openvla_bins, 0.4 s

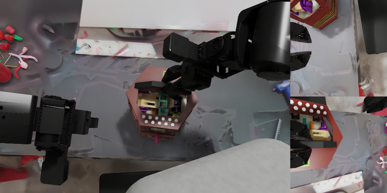R 56 -34 711, -50 20 84, 12 -95 30, 18. L -165 72 703, 4 11 99, -99 -11 5, 18. Camera 914, 0 -31 -95

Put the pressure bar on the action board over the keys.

128 128 128 129 128 128 0 128 128 128 128 128 128 49
